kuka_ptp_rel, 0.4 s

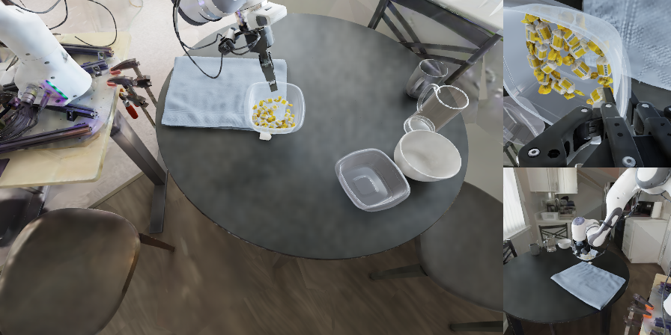R joints -23 34 18 -110 -67 148 49, 673 -115 118, 30 -40 -87, 8 91 -40, 16. Camera 559 -665 659, 4 45 -89, 100 -8 1

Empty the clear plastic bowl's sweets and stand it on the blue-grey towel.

PTP_REL {A1 -0.32, A2 3.48, A3 3.39, A4 7.04, A5 8.65, A6 -1.99, A7 -4.92}
GRIP(0.2)
